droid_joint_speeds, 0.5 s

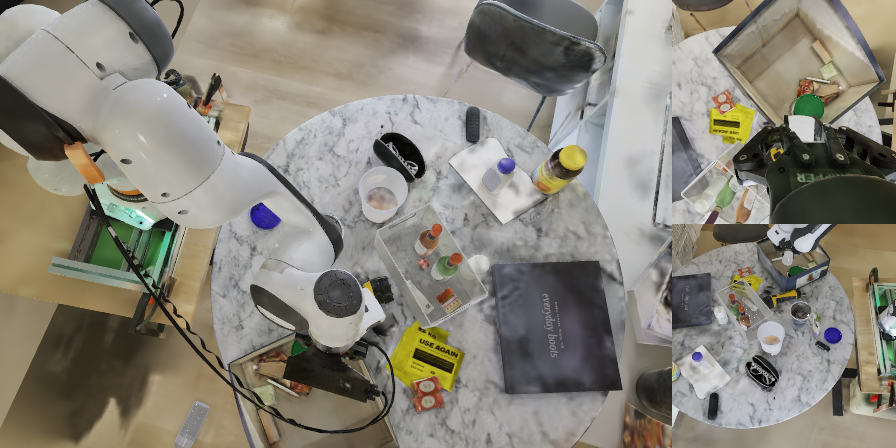R joints -12 15 -16 -130 -13 151 -101, 483 -288 190, 0 -22 -97, -100 9 -2, 45. Camera 498 -303 1166, -5 28 -96, 98 19 0

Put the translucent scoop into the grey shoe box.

[-0.20, 0.31, 0.03, 0.37, 0.15, -0.03, -0.21, 0.95]
